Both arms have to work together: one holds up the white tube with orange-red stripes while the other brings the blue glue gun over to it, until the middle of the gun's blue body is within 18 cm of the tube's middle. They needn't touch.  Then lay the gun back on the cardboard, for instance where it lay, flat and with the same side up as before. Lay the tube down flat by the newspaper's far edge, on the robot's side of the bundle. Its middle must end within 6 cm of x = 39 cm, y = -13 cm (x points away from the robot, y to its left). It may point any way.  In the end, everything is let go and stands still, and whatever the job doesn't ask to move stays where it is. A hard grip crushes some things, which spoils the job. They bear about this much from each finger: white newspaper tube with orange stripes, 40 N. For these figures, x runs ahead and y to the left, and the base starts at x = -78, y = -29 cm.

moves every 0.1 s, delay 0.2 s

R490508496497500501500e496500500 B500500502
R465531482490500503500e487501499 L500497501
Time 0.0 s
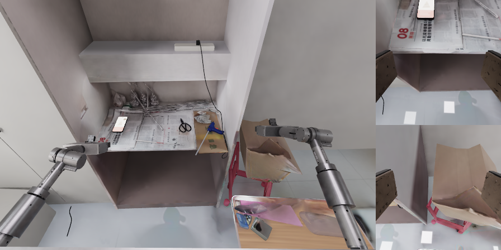C542 R599657423499564577600500502078e606624275 L390672404500567574600497502078e388626256 E500543

R434552464483501504500e476501498 L500497501
R412563446478501504500e466501496 L500498501
R406559433476502502500e461500496
R413549428477504498500e460498495
R428535432482504495500e464497495
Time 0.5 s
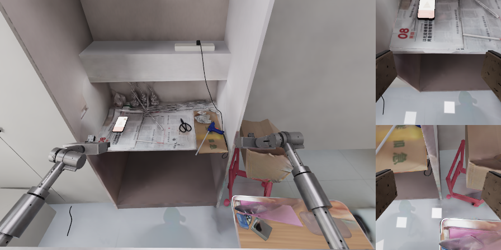C542 R570678405496582557600507498078e596624274 L390672404500567574600497502078e388626256 E500543

R447521445487503494500e472497494
R470511466493502496500e483497497
R490505487497500498500e494499498
R501503497
R502503499
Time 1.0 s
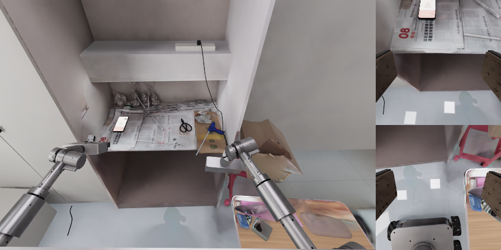C542 R540691378503594534600500491078e581623272 L390672404500567574600497502078e388626256 E500543

R502503499
R502503499
R502503498
R502501499
hold
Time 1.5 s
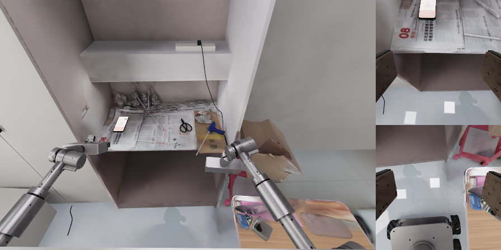C542 R540692378503594534600500491078e581623272 L390672404500567574600497502078e388626256 E500543

hold
L502501499499501501500e500500500
L507505495498503502500e501500499
L514510489496506504500e502500497
L520515483494510505500e503500496
L525519477492513506500e504500494
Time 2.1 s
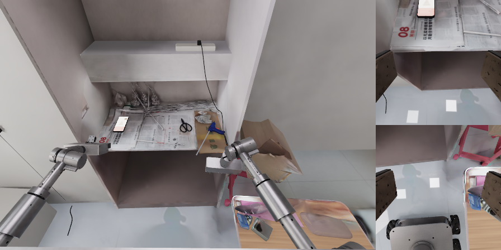C542 R540692377504594534600499491078e581623272 L392673402501568573600500499078e388626256 E500543

L530521472491516508500e505500494
L535523468490519508500e506500493
L538524463490521508500e506500493
L541522459490524508500e506500491
L543522454489526507500e507500491
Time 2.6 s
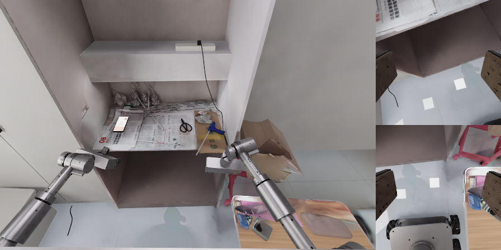C542 R540692377504594534600499491078e581623272 L410685386512581557592512464078e391626253 E500543

L542520451490527506500e507500491
L543517449491528505500e507500491
L541514448491528504500e507500491
L539511449492528503500e507500493
L536507451493527502500e507499493
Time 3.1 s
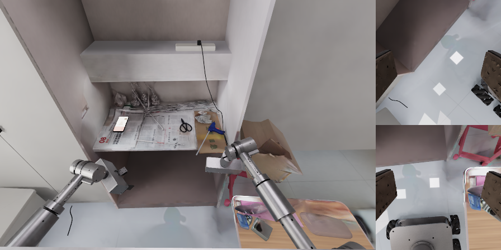C542 R540692377504594534600499491078e581623272 L433695360525592531559511420078e394626248 E500543

L532505453494526501500e507499493
L529503458495523500500e506499494
L523501465496519499500e505499495
L518499470497516499500e504499496
L513499478497512499500e503499497
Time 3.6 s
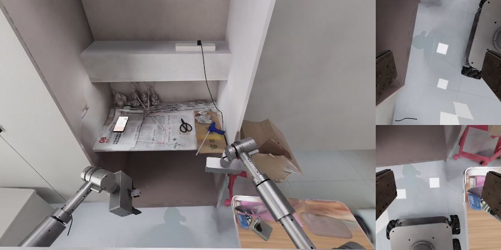C542 R540692377504594534600499491078e581623272 L449698337533594508517502401078e397626245 E500543

L508500487498507499500e502500499
L503500496e501500499
hold
hold
hold
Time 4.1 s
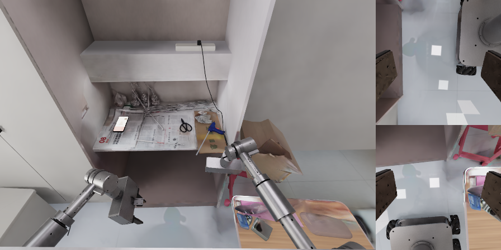C542 R540692377504594534600499491078e581623273 L453697331534594502505500400078e398626244 E500543

hold
B504501499
B509503498
B514505497
B517506496
B517507496
B517506496
B517506496
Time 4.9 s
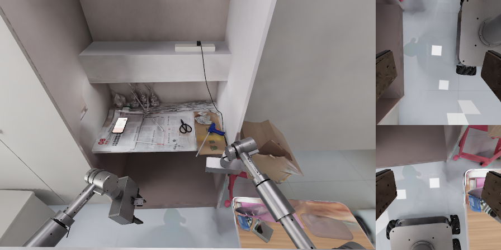C542 R541694374504594533599499489078e579626268 L452700330534594501503500400078e396629244 E500543

B517506496
B517507496
B517507496
B517507496
B518507497
